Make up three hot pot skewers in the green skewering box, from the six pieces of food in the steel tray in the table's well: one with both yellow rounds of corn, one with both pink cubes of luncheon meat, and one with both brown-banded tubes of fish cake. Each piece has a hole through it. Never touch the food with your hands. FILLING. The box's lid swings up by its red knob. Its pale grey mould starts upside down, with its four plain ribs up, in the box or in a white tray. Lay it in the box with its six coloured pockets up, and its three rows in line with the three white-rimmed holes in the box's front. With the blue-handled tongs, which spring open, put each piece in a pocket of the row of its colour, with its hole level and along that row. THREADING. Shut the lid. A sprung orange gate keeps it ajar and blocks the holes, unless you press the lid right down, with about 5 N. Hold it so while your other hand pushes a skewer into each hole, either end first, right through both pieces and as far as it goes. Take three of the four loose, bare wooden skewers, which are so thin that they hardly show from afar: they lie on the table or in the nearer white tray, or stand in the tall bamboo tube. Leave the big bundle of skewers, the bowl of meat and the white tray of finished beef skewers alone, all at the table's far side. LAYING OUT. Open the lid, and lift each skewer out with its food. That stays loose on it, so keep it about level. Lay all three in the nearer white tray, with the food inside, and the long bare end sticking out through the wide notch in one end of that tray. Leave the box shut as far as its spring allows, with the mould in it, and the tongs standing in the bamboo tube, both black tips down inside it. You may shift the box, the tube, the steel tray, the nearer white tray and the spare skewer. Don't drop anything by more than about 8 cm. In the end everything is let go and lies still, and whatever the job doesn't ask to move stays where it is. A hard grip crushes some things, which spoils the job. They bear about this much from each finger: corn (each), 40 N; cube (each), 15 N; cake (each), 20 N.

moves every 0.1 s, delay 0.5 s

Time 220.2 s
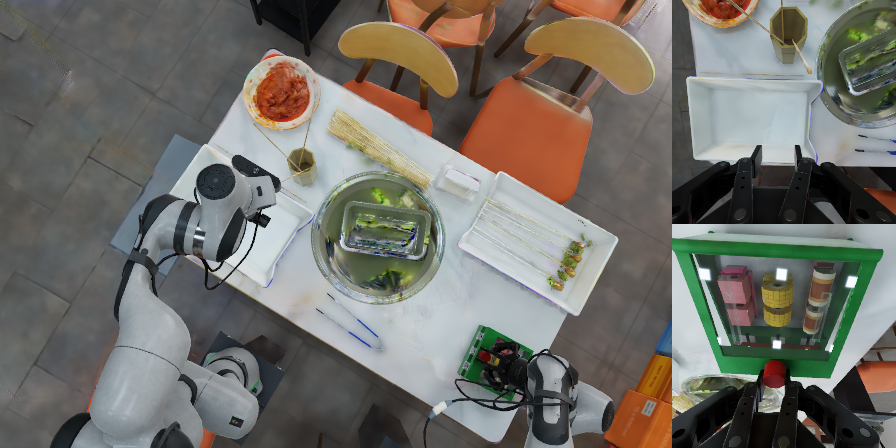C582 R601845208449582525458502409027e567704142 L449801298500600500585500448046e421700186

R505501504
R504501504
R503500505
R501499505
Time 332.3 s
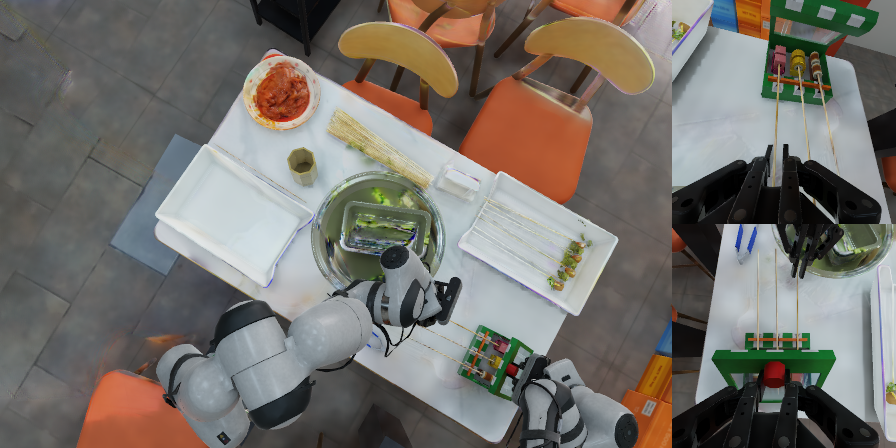C582 R618828200473595518545496589028e559700122 L576849233544580459457479412016e471716220

R524500492497500504500
R521501492497500503500
R521501492496500503500
R522501491496500502500
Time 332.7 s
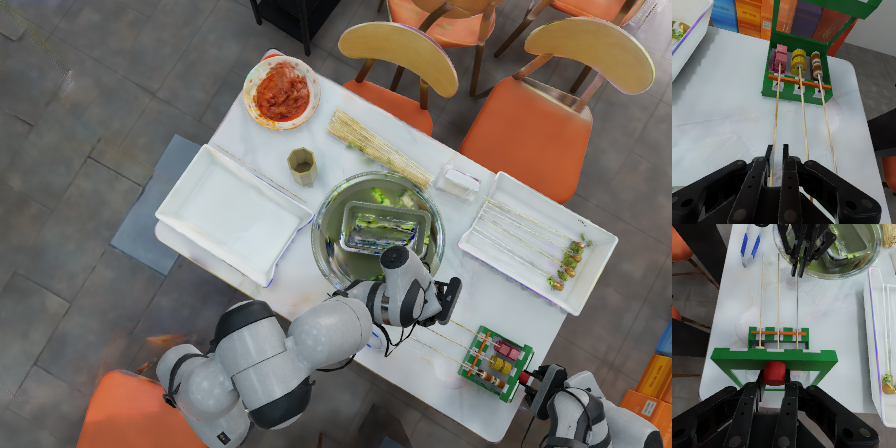C582 R623825196467592521545496589028e561700123 L576849233544580459457479412016e471716220

R523502491496500503500
R523502491497500503500
R521502492496500502500
R519502493496500501500
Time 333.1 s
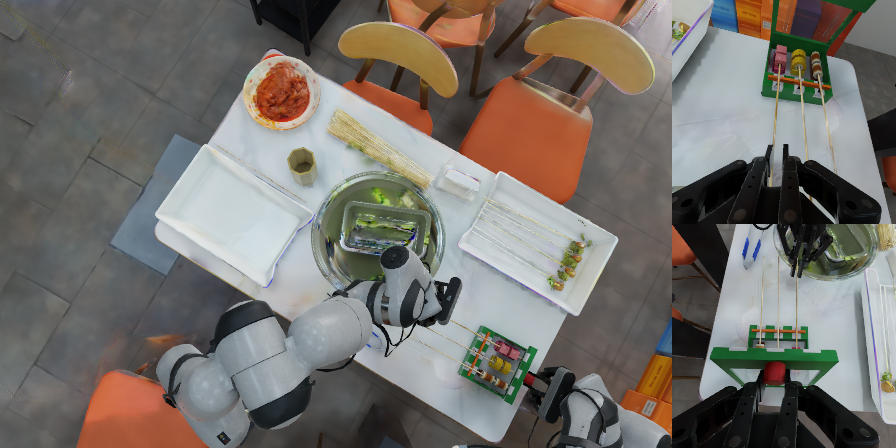C582 R626825195465591522545496589028e563700125 L576849233544580459457479412016e471716220

R517503494496500501500
R516503495496500501500
R516503495496500501500
R515503495496500501500
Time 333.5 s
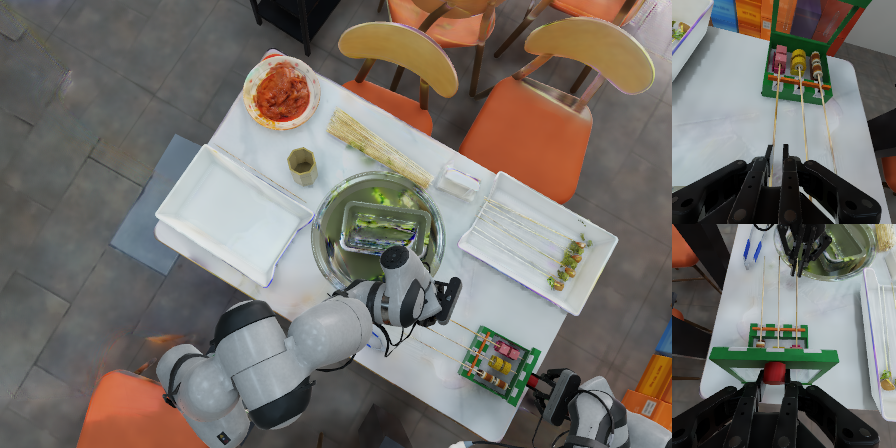C582 R628824194463590522545496589028e564701126 L576849233544580459457479412016e471716220

R514503495496500500500
R512503497496501500500
R508503499497501499500
R505503500
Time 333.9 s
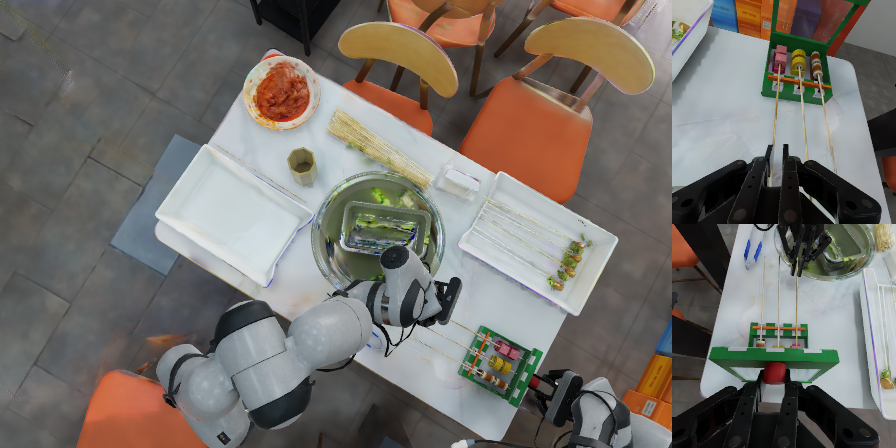C582 R629824194463590522545497589028e565701127 L576849233544580459457479412016e471716220

R503503500
R503503500
R503503500
R502503501 L492498505502500502505
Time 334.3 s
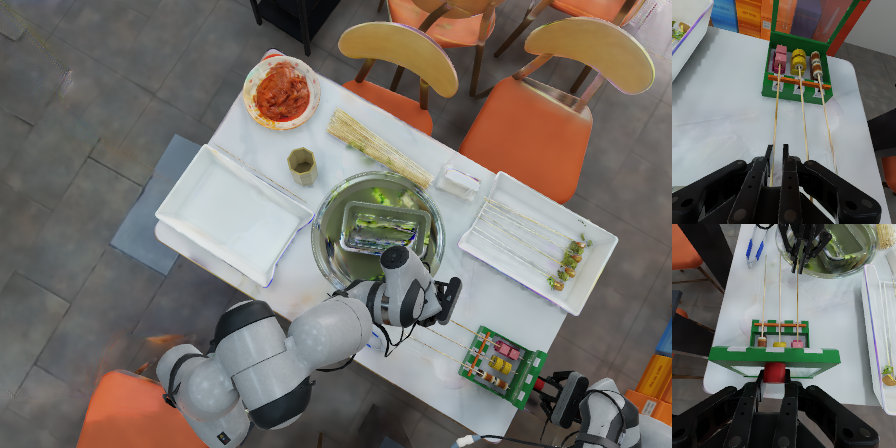C582 R631824193461590521545499589027e566701129 L576849233544580459457479412016e471716220

R502503501 L483497511504501504505
R501503501 L474492517509502510500
R500503502 L466488522514503516500
R500503502 L481482513520502523500
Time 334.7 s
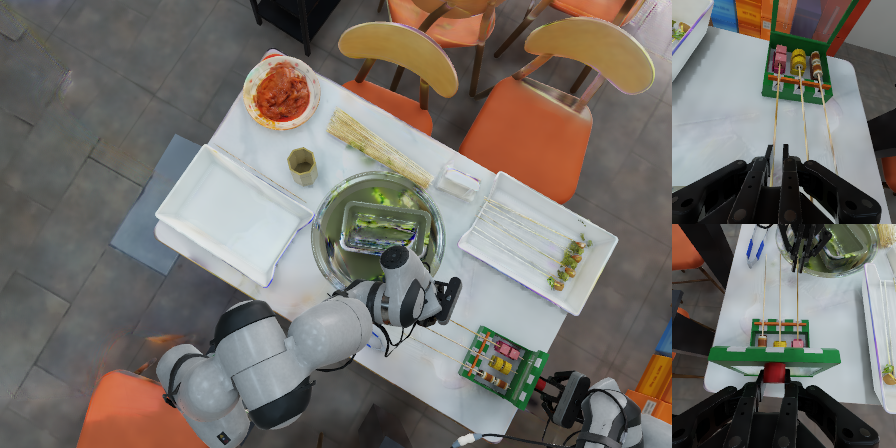C582 R632824192461590520545499589027e567701130 L576849233544580459457479412016e471716220

R500503503 L498477501523502526500
R499503503 L522475485525503528500
R499503503 L538476478525503528500
R499503503 L553483477521502524500
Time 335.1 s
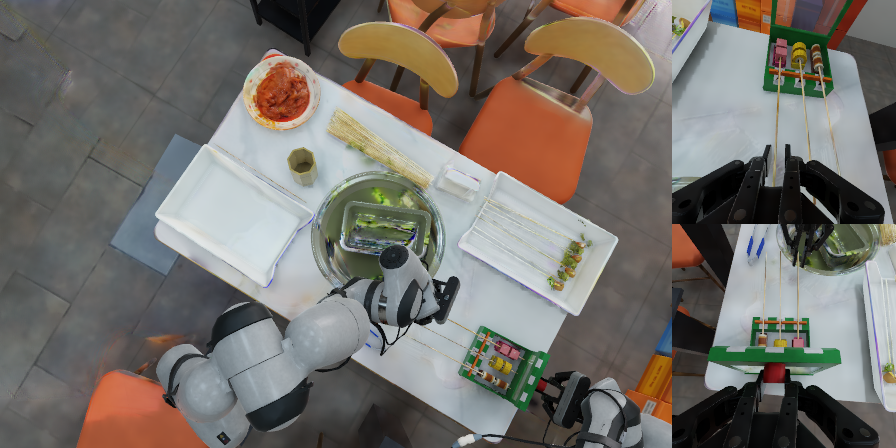C582 R632824192462590520545500590027e567701130 L572849236540583462456481412021e470715218

R499503503 L561491480518501520500
R499503503 L560507488514500515500
R499503503 L556520495512499512500
R499502503 L544531503509498509500
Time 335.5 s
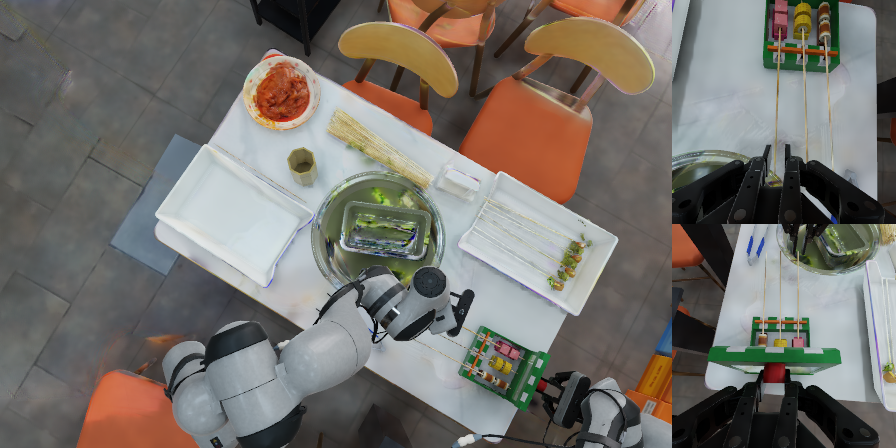C582 R632824192462590519545500590027e567701130 L570842235516597482455491411021e469712210

R499502503 L534535508508498507500
R499502503 L524532512507498505500
R499503503 L517528513506498504500
R499502503 L510518513506498504500
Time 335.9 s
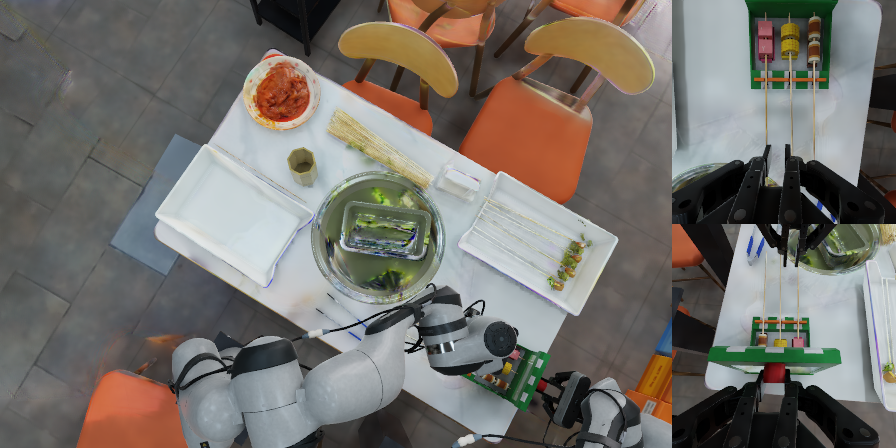C582 R632824192462590519545500590027e567701130 L585835222499600496453496412021e478717204

R499503503 L507511513506498503500
R499503503 L505506513506498503500
R499503503 L504504513506498503500
R499502503 L503504512506498503500
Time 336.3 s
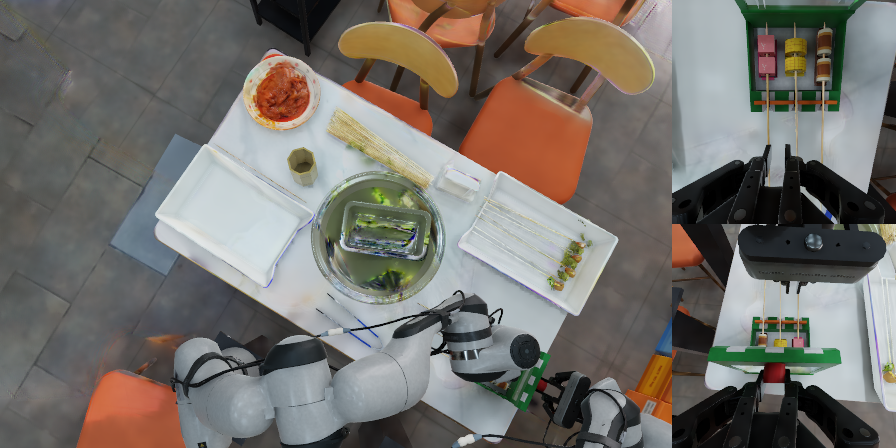C582 R632824192462590519545500590027e567701130 L594843220495600498453496412021e489726203

R499502503 L502505512506498503500
R499502503 L503505510505498502500
R499502503 L503504506503499502500
R499502503 L502503503
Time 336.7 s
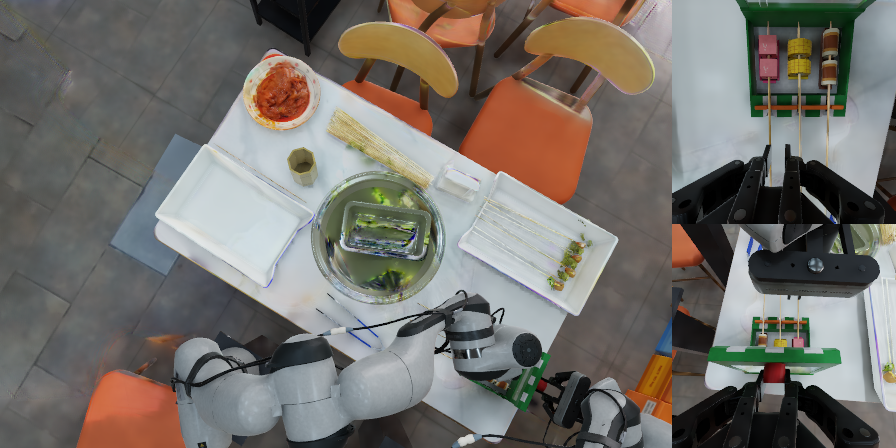C582 R632824192462590519545500590027e567701130 L596846220495600498453496412021e491729204

R499502503 L501501502
R499503503
R499502503
R499502503 L498498500
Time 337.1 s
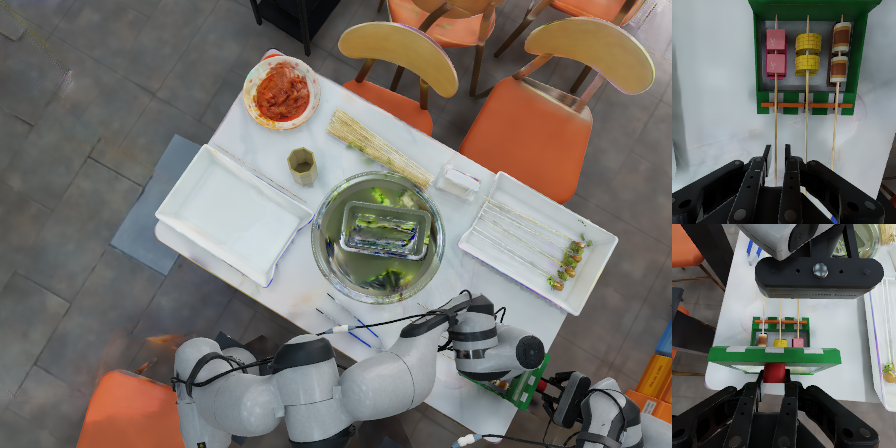C582 R632824192462590519545500590027e567701130 L596846222493600503454499411021e492730203

R499502503 L498498499
R499502503 L498498499
R499502503 L498498499
R499502503 L498498499
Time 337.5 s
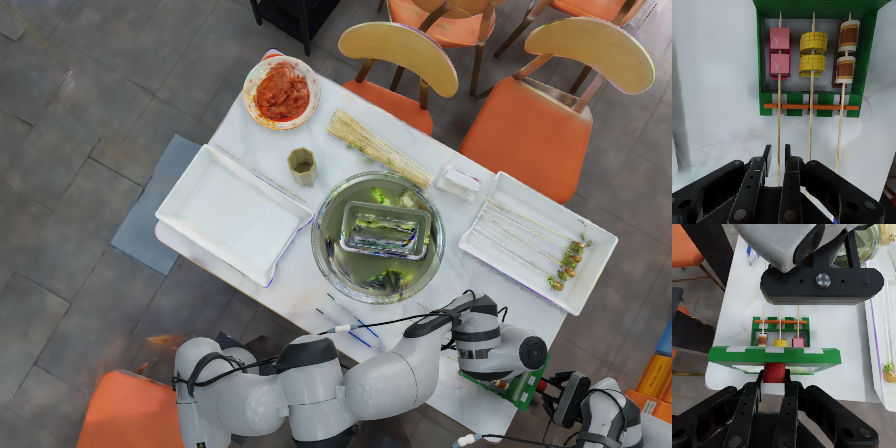C582 R632824192462590519545500590027e567701130 L597847223492600504455500411021e493731203

R499502503 L498498499
R499502503 L498498499
R499502503 L498498499
R499502503 L498499499
R499502503 L498499499
R499502503 L498500499
R499502503 L498500499
R499502503 L498501499
R499502503 L498501499
R499502503
R499502503
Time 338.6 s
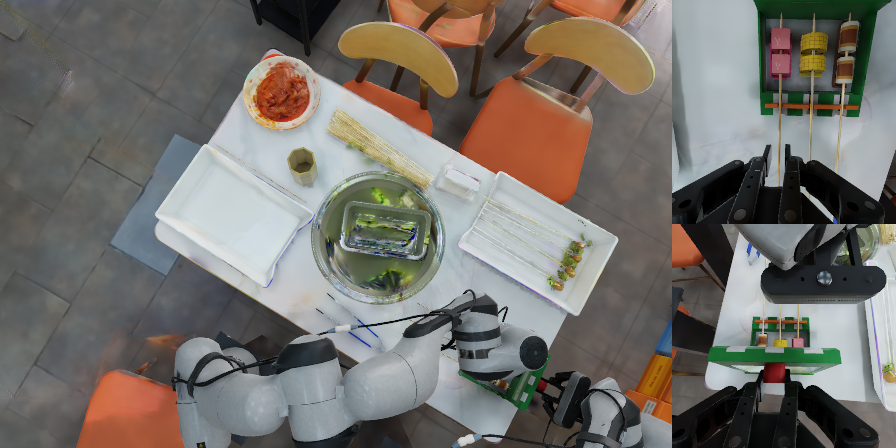C582 R632824192462590519545500590027e567701130 L596847223492600504455500411021e493731203

R499502503
R499502503 L502506499
R499502503 L503512500499502499500
R499502503 L504512500
R499502503 L505515501
R499502503 L506517502
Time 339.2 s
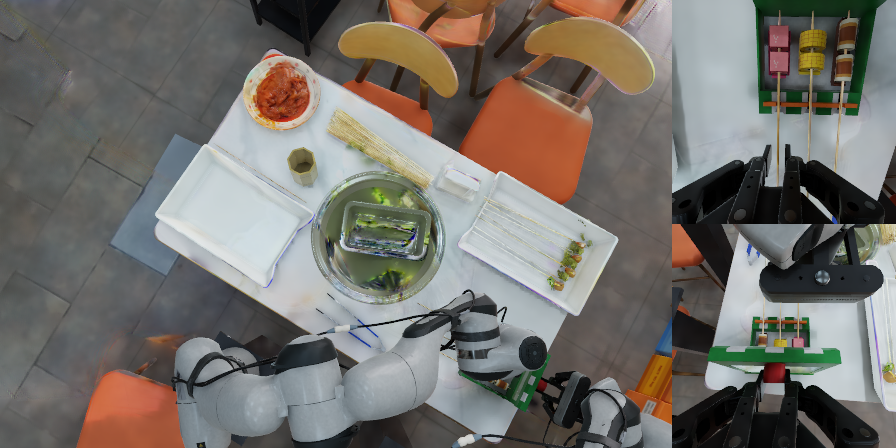C582 R632824192462590519545500590027e567701130 L596847223491600504455499411021e493731203

R499502503 L507518502
R499502503 L507518503
R499502503 L507517503
R499502503 L508517503
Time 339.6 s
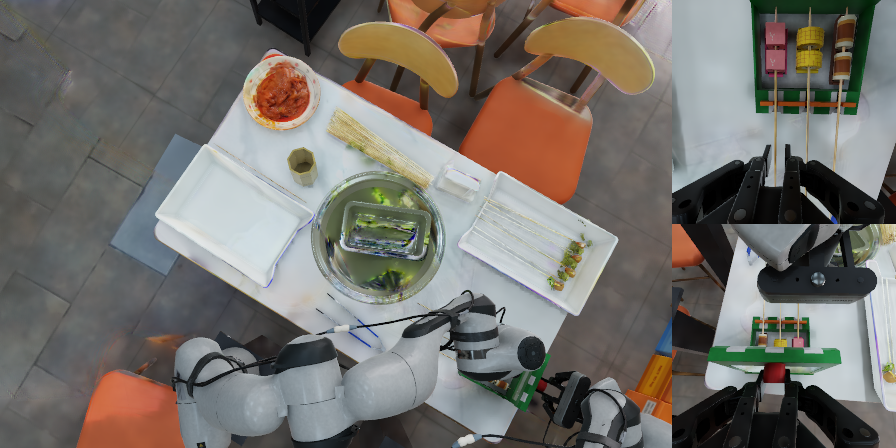C582 R632824192462590519545500590027e567701130 L595848222491600503454499411021e493731203

R499502503 L508517503
R499502503 L508515503
R499502503 L508512502
R499502503 L508510502
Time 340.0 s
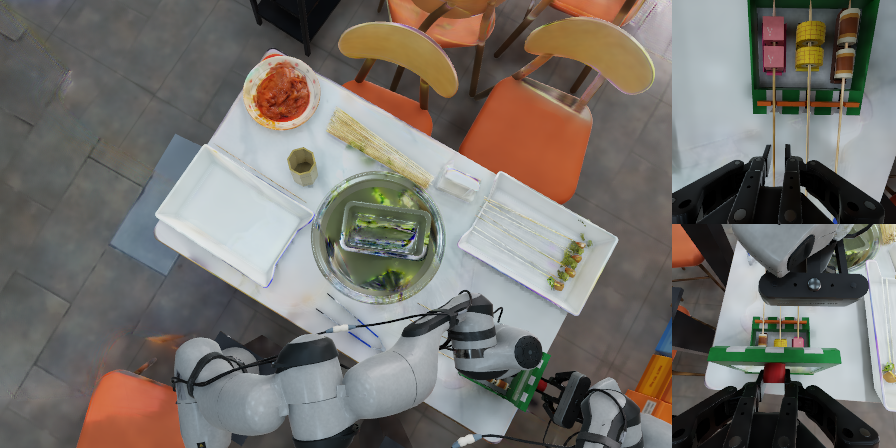C582 R632824192462590519545500590027e567701130 L594851222491600503454499411021e494731203

R499502503 L508508502
R499502503 L508507503
R499502503 L508507503
R499502503 L507507503
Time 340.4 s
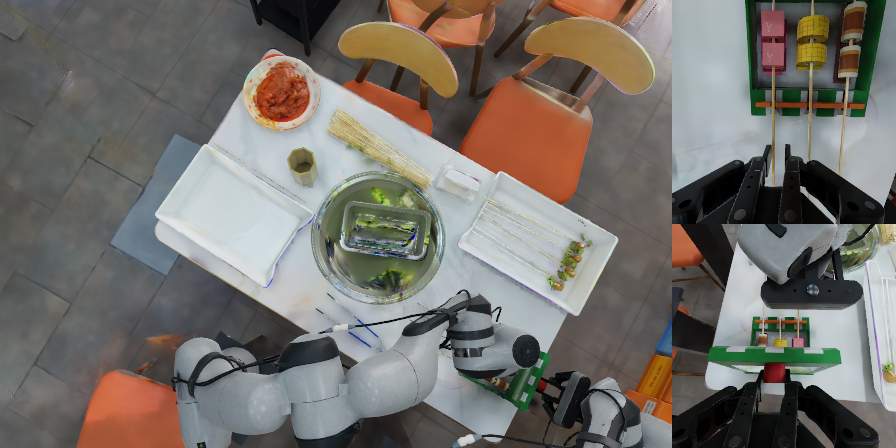C582 R632824192462590519545500590027e567701130 L594854222491600503454498411021e494732203

R499502503 L506506502
R499502503 L505503501
R499502503 L504500501
R499502503 L503498501
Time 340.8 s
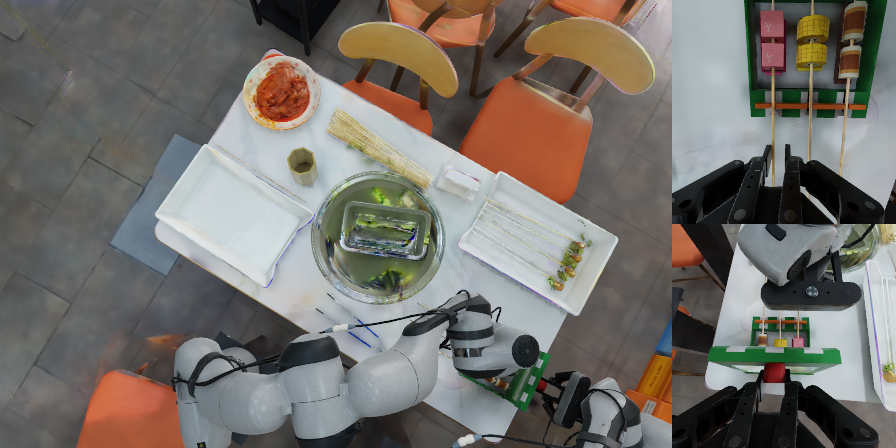C582 R632824192462590519545500590027e567701130 L595854222491600503454499411021e495733204

R499502503 L501498501
R499502503
R499502503
R499502503 L498500499
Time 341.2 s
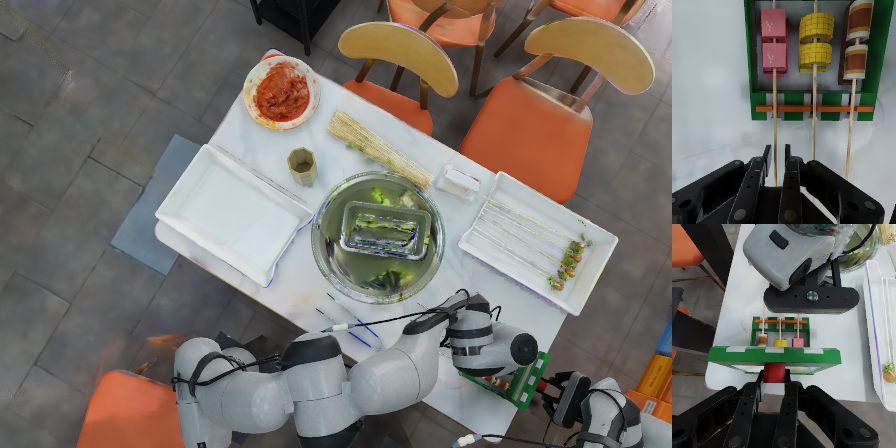C582 R632824192462590519545500590027e567701130 L596856223492600503453499412021e495734204

R499502503 L498500499
R499502503 L498500499
R499502503 L498500500
R499502503 L498500500
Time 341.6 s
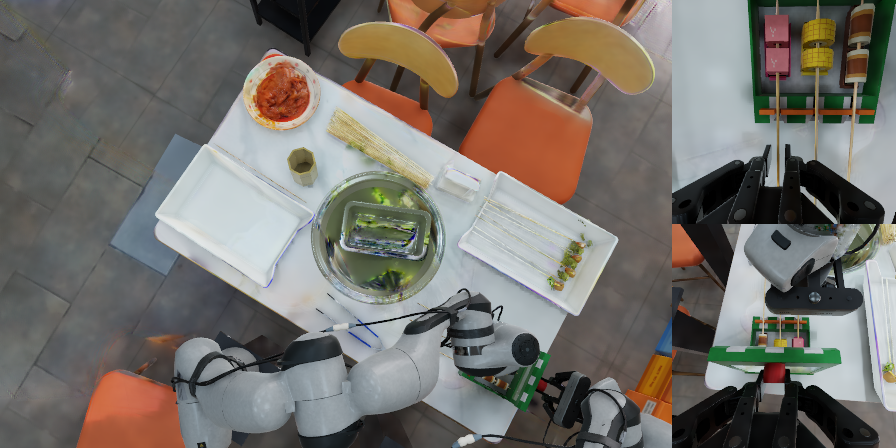C582 R633824192462590519545500590027e567701130 L597856223493600503453499412021e496734204

R499502503
R499502503
R499502503 L499499500500500500479
R499502503 L500499500500500500479
R499502503 L500499500500500500481
R499502503
R499502503
R499502503
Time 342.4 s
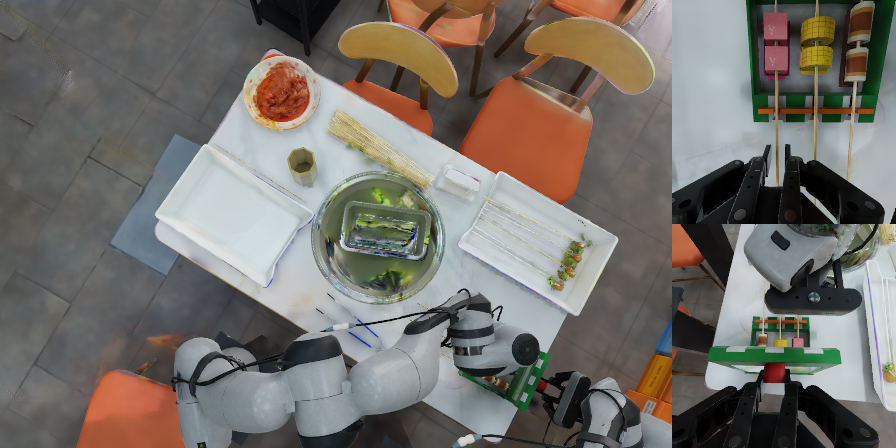C582 R633824192462590519545500590027e567701130 L596856223492600503453499412021e496734204

R499502503
R499502503
R499502503
R499502503
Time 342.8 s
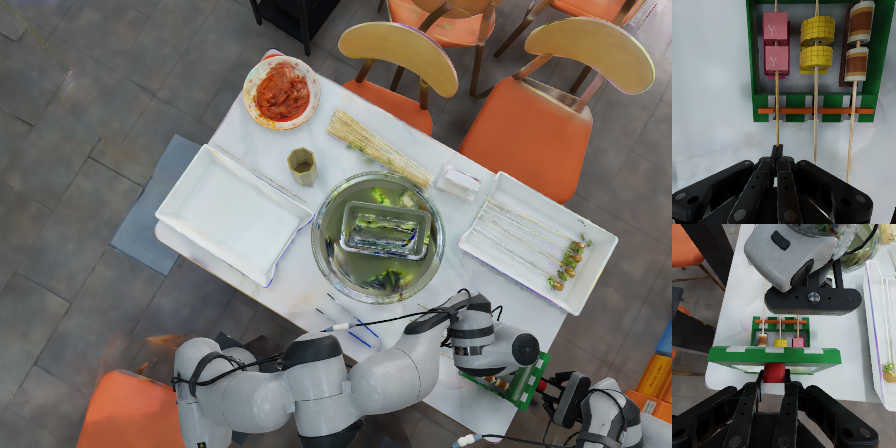C582 R633824192462590519545500590027e567701130 L596856223492600503453499412002e495734204

R499502503
R499502503 L500493500
R499502503 L500487500
R499502503 L499480500
R499502503 L497474501500500498498
R499502503 L492468503498500495498
R499502503 L486463504496500491498
R499502503 L482465504494500490498
R499502503 L478469502493500490498
R499502503 L480480498494499492498
R499502503 L484490495496499495498
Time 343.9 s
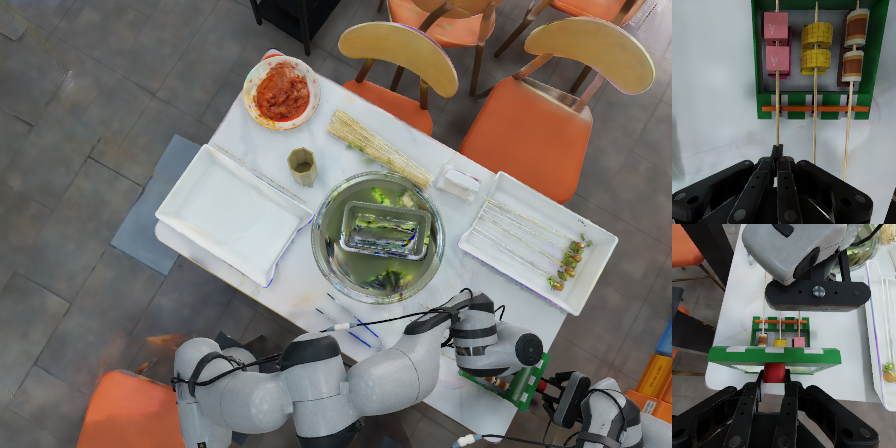C582 R633824192462590519545500590027e567701130 L597851224492600503453499412003e494733204

R499502503 L490498492497499496498
R499502503 L494501490497499497498
R499502503 L497502491497499497498
R499502503 L497501493497499498498
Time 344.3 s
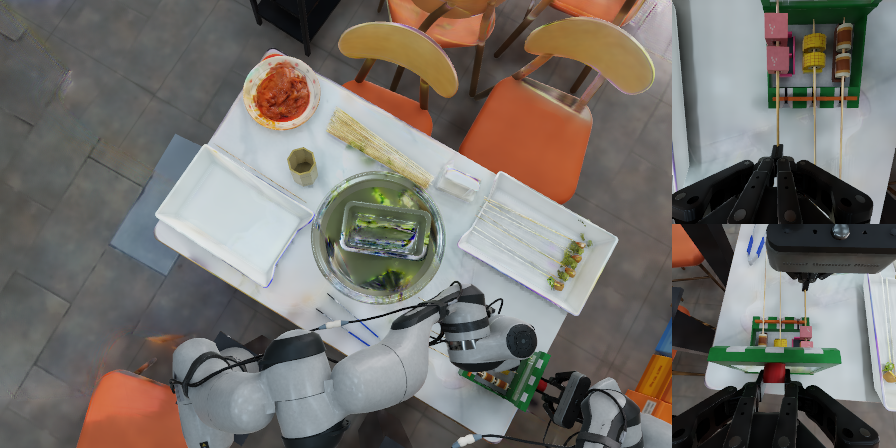C582 R633824192462590519545500590027e567701130 L594841228500600500452500412003e487725206

R499502503 L497499496
R499502503 L497498498
R499502503 L498497499
R499502503 L499498500
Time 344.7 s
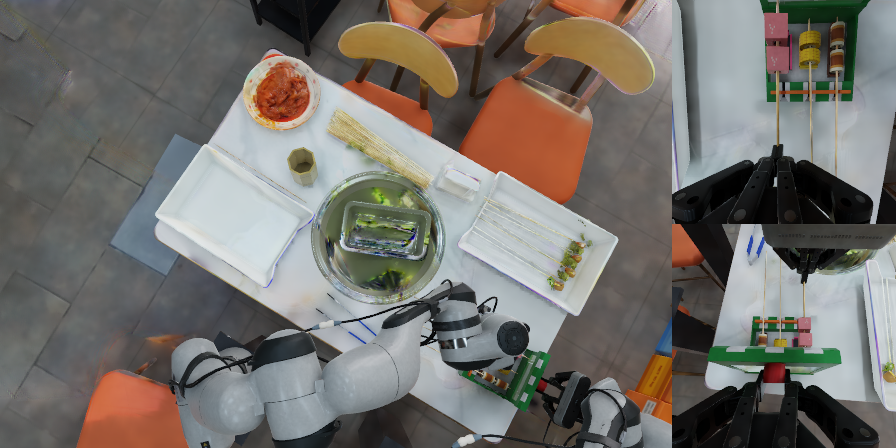C582 R633824192462590519545500590027e567701130 L592840227502600499452500412003e484722206

R499502503
R499502503
R499502503 L501502502
R499502503 L501502502
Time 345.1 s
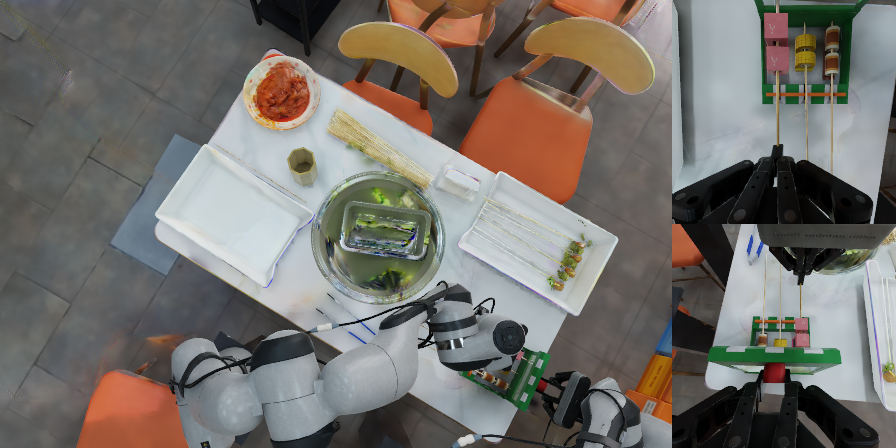C582 R633824192462590519545500590027e567701130 L592840225503600497453499412003e484721206

R499502503 L501502502
R499502503 L501502501
R499502503
R499502503
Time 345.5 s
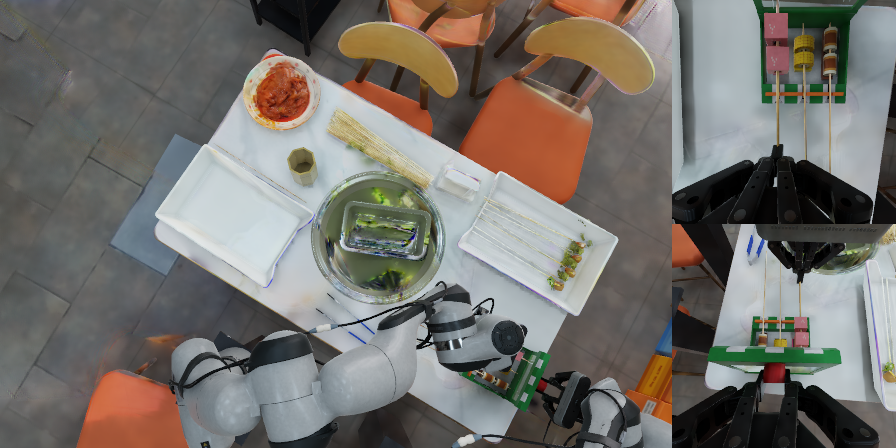C582 R633824192462590519545500590027e567701130 L591840225503600497453499412003e483721206

R499502503
R499502503
R499502503
R499502503
R499502503
R499502503
R499502503 L502499500
R499502503 L502499500
R499502503 L502499500
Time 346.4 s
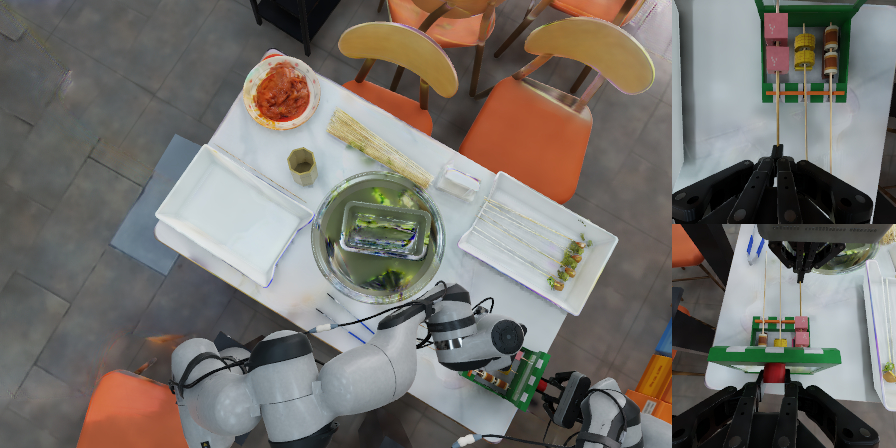C582 R633824192462590519545500590027e567701130 L591840225503600497453499412003e483721206

R499502503 L493499504501494499498
R499502503 L483499507500489499498
R499502503 L465498514500478500498
R499502503 L447497518500470500498
R499502503 L433493520501464501498
R499502503 L424490520500461500498
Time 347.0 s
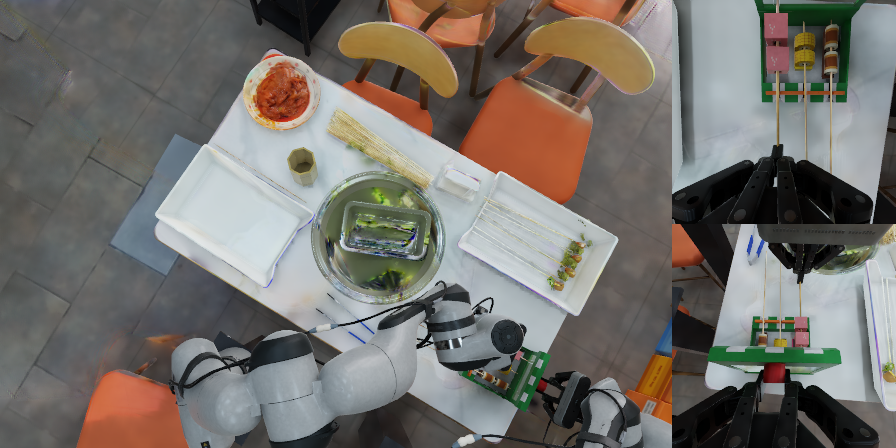C582 R633824192462590519545500590027e567701130 L591840226503600497453499412003e483721206

R499502503 L421488518500460500498
R499502503 L420489517500459500498
R499502503 L420490517500459500498
R499502503 L422491516500459499498
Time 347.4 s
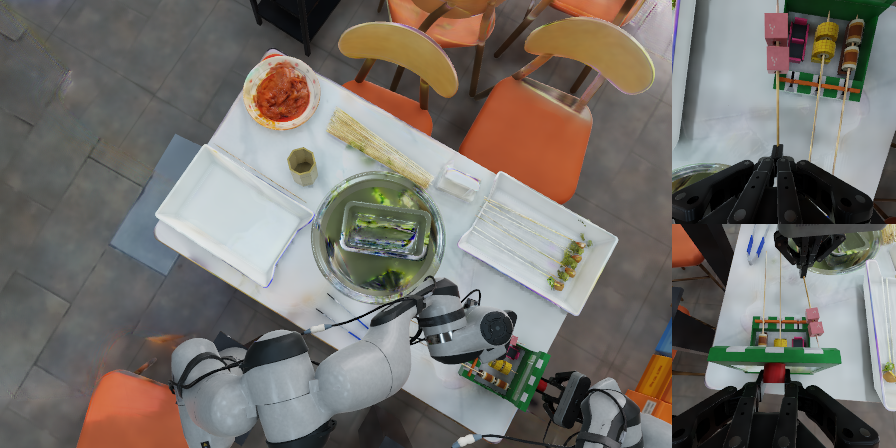C582 R633824192462590519545500590027e567701130 L585842231504600497471499404003e480718206

R499502503 L423492516500459499498
R499502503 L423492516500459499498
R499502503 L424492517500460499498
R499502503 L424492518500460499498
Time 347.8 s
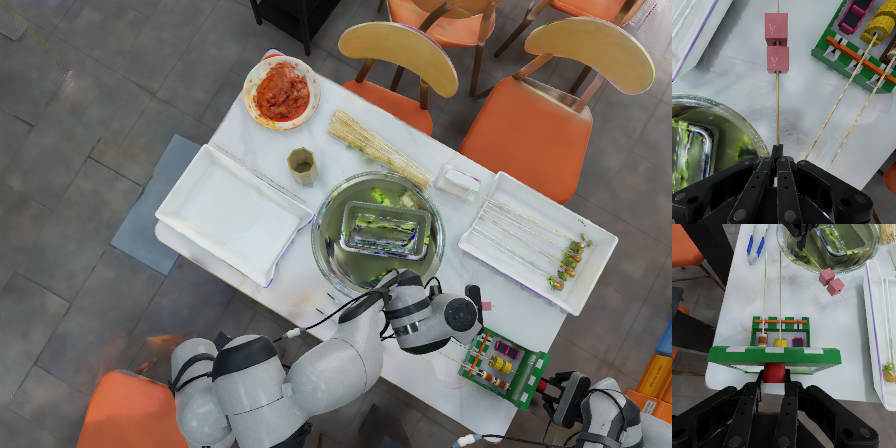C582 R633824192462590519545500590027e567701130 L566841239504600500510499401003e469711205

R499502503 L425492518501460500498
R499502503 L425492518502461500498
R499502503 L426492518502461500498
R499502503 L427492518502461500498
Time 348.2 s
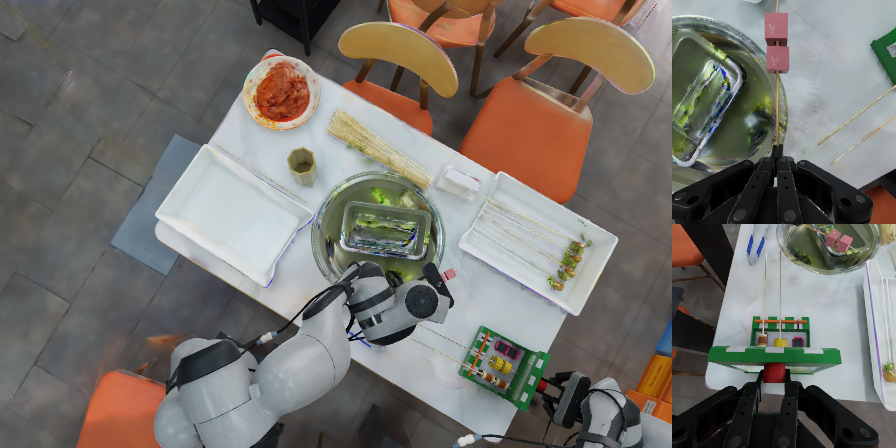C582 R633824192462590519545500590027e567701130 L544840248504600500554498416003e456704204

R499502503 L427492518502461500498
R499502503 L427492518502461500498
R499502503 L428493517502461499498
R499502503 L428493517502460499498
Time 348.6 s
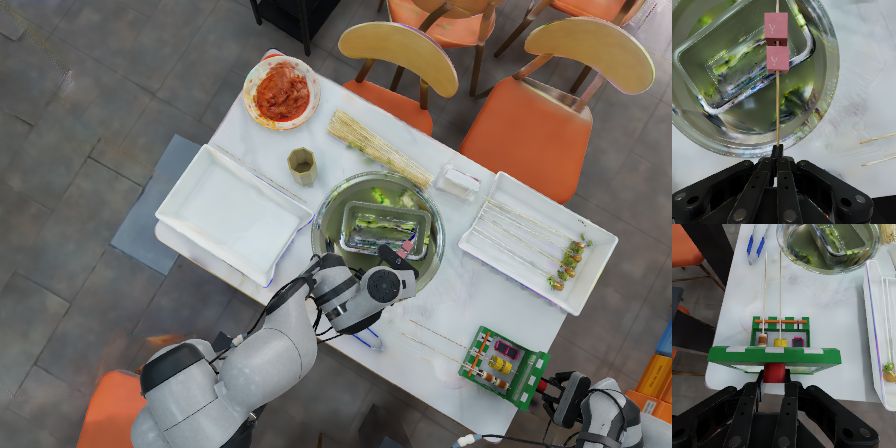C582 R633824192462590519545500590027e567701130 L527840254503600501580498440003e446701203

R499502503 L429493517502460500498
R499502503 L430493517502461500498
R499502503 L431493516502461500498
R499502503 L431494516502461501498
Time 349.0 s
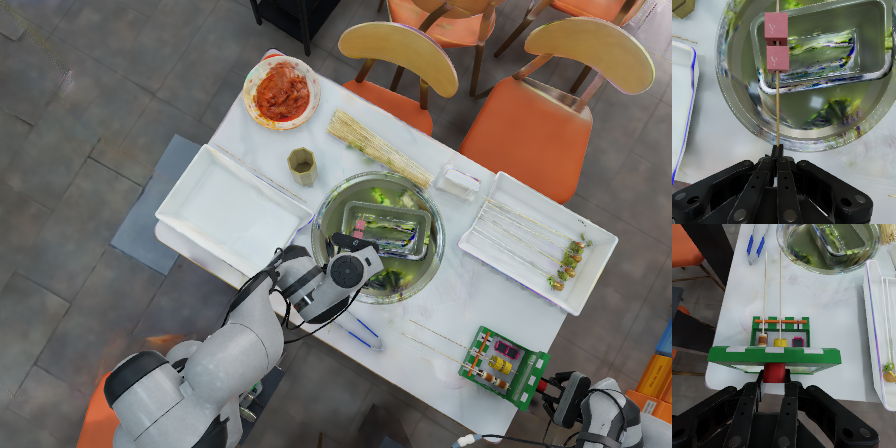C582 R633824192462590519545500590027e567701130 L504839263501600502598499480003e434700201

R499502503 L430494515502461501498
R499502503 L431494515501461501498
R499502503 L431494515501461502498
R499502503 L432494514500461502498
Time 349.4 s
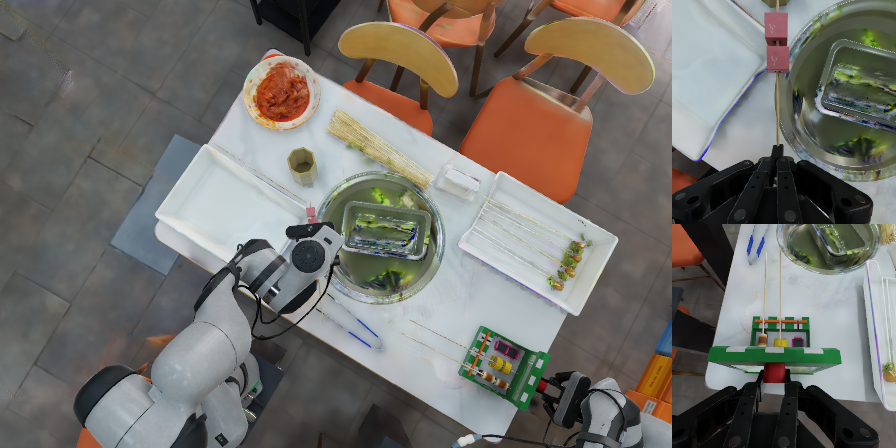C582 R633824192462590519545500590027e567701130 L487839270501600502599499516003e426699198

R499502503 L440501511500465502498
R499502503 L449508509500470502498
R499502503 L465517504500480502498
R499502503 L479526501500487503498
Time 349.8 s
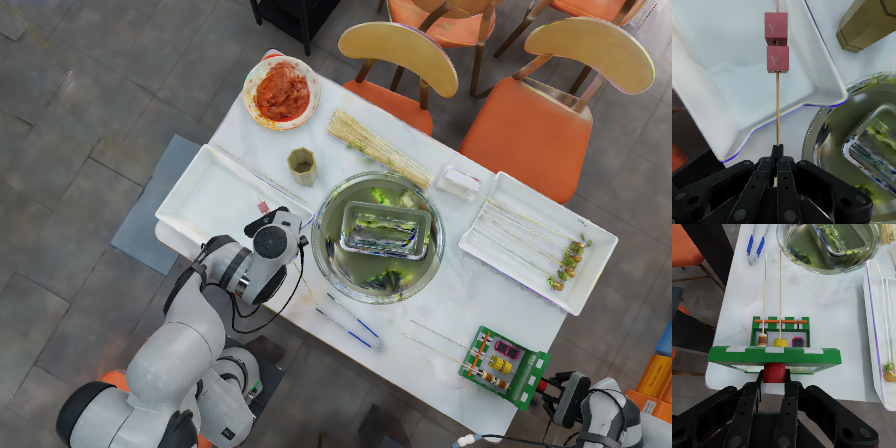C582 R633824192462590519545500590027e567701130 L468838278501600503585498553003e422699195

R499502503 L490530498500493503498
R499502503 L495531496500496503498
R499502503 L497522496500498503498
R499502503 L499514496
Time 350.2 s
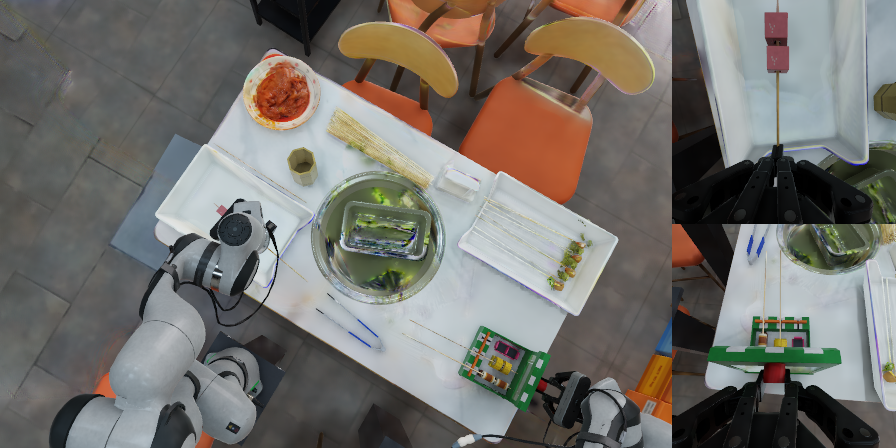C582 R633824192462590519545500590027e567701130 L451839284501600502562498579003e421699194

R499502503 L500506496
R499502503 L502502496
R499502503 L502500496
R499502503 L502500496
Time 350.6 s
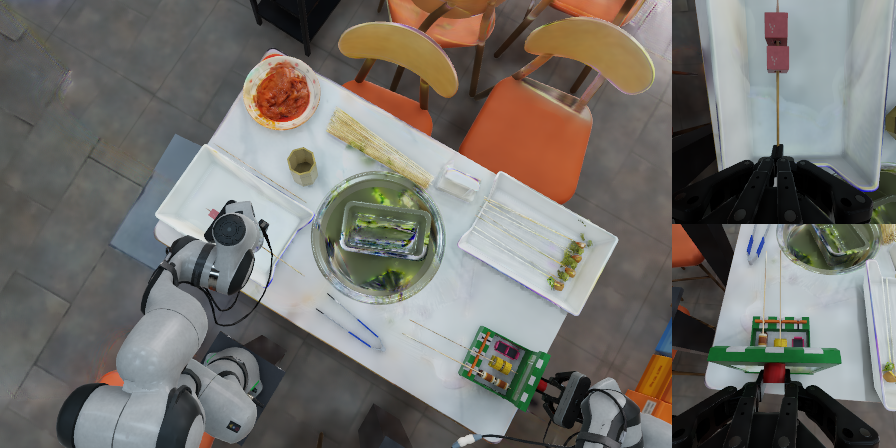C582 R633824192462590519545500590027e567701130 L447845284499600503557498582003e424699199

R499502503 L502500496
R499502503 L502500496
R499502503 L501500497
R499502503 L501500497
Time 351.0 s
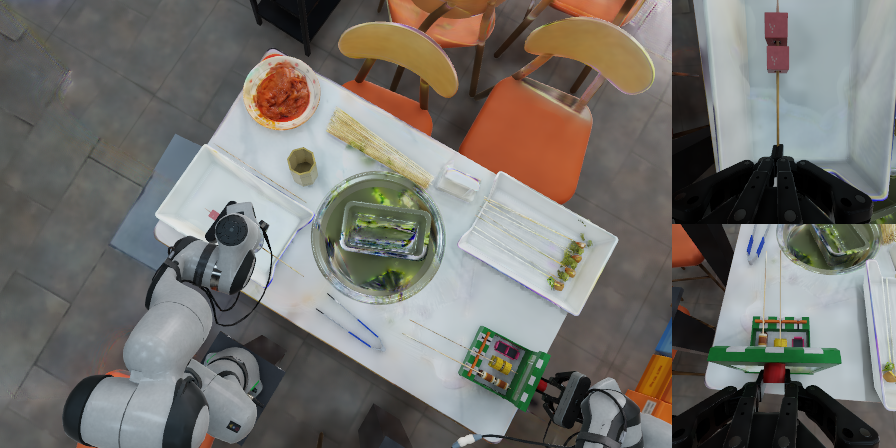C582 R633824192462590519545500590027e567701130 L446848284498600503556499583003e425699202

R499502503
R499502503
R499502503
R499502503 L500498500
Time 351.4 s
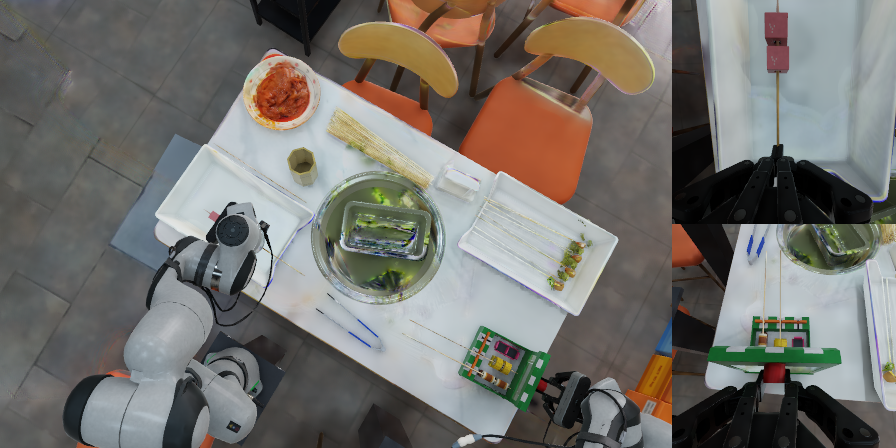C582 R633824192462590519545500590027e567701130 L446848284498600502555499584003e425699202

R499502503 L500498500
R499502503 L500498500
R499502503
R499502503
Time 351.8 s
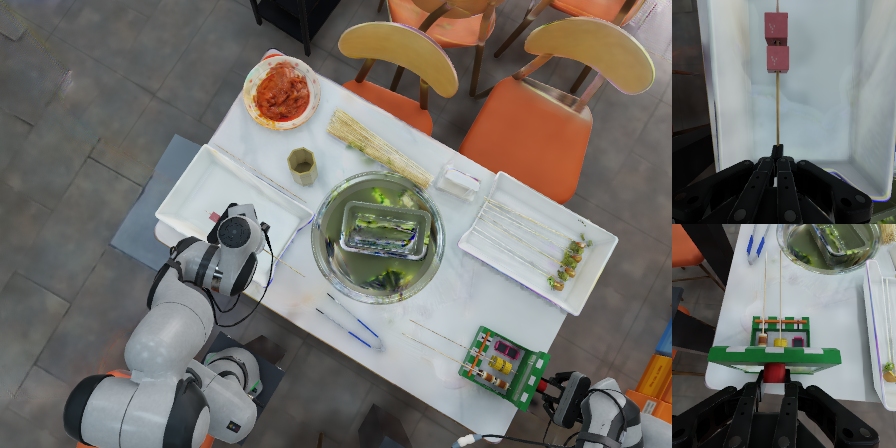C582 R633824192462590519545500590027e567701130 L447848283497600503555499583003e426699202

R499502503
R499502503
R499502503
R499502503
R499502503
R499502503 L499508500
R499502503 L500515501
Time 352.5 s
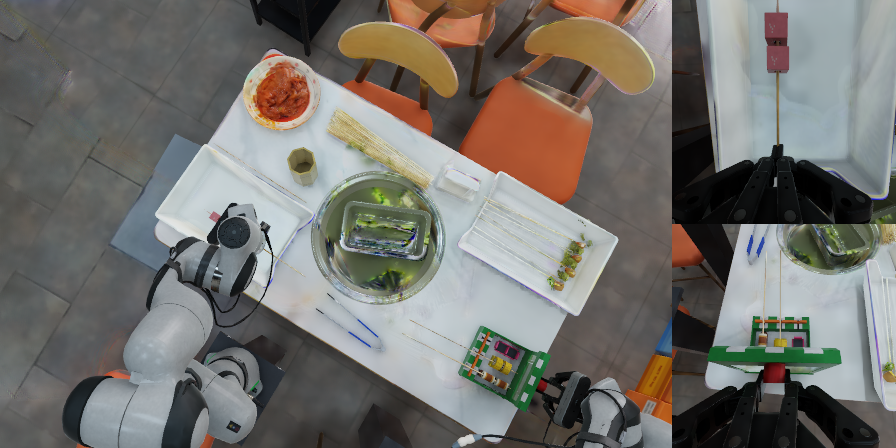C582 R633824192462590519545500590027e567701130 L447848283498600503555499583003e425699201

R499502503 L501523502499499499498
R499502503 L501529503
R499502503 L501531504
R499502503 L500530505497500499498
R499502503 L500527505497501498498
R499502503 L499523507497501498498
R499502503 L499519509
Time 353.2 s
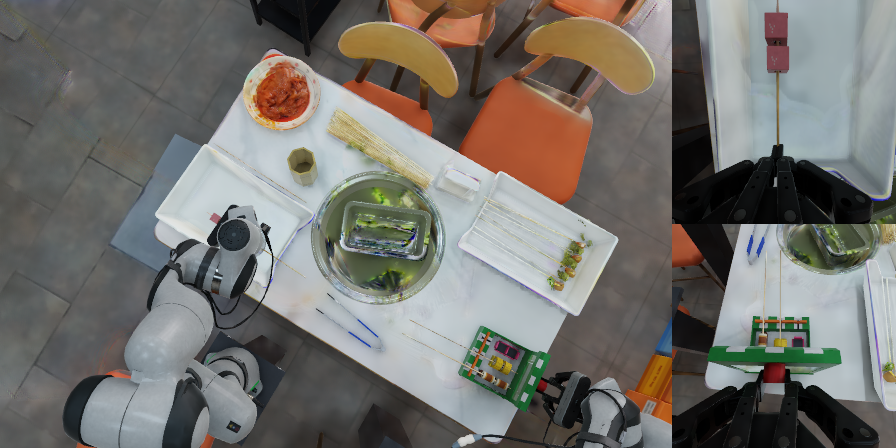C582 R633824192462590519545500590027e567701130 L447849283498600503555498584003e426700202

R499502503 L498517510498501498498
R499502503 L499517510498502498498
R499502503 L499517510498502498498
R499502503 L499516510
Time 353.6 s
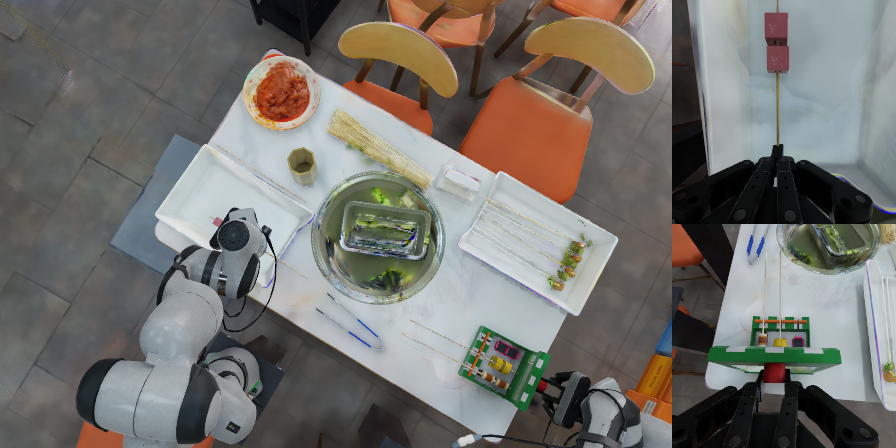C582 R633824192462590519545500590027e567701130 L448856281501600501553498585003e430700208

R499502503 L500514509
R499502503 L500512509
R499502503 L500510509
R499502503 L499509509
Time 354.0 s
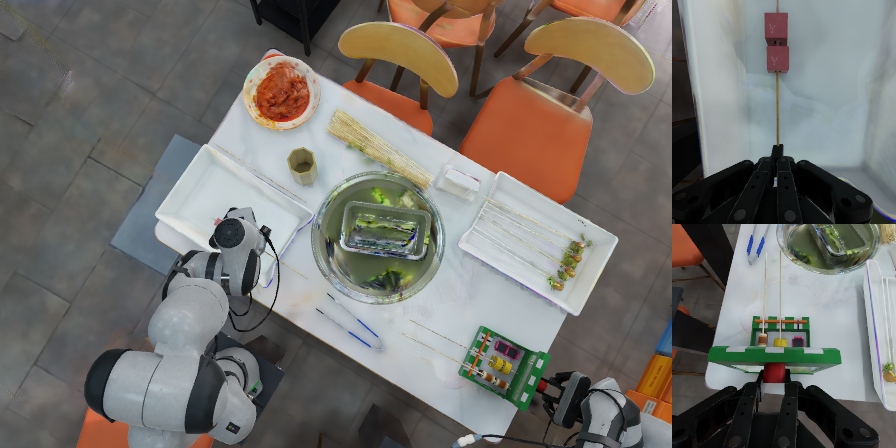C582 R633824192462590519545500590027e567701130 L448858281504600499553498585003e432701212

R499502503 L499509508
R499502503 L499509507
R499502503 L500507504
R499502503 L500505502
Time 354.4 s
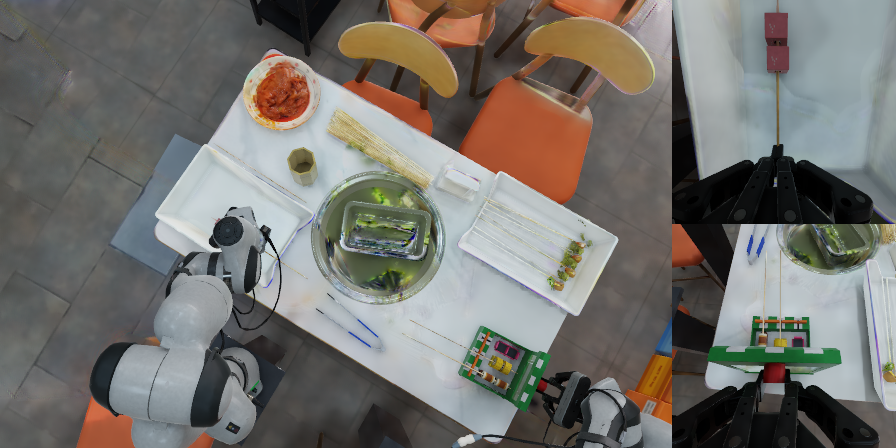C582 R633824192462590519545500590027e567701130 L448860282505600498553499584003e434702214

R499502503
R499502503
R499502503 L500497499
R499502503 L500497499
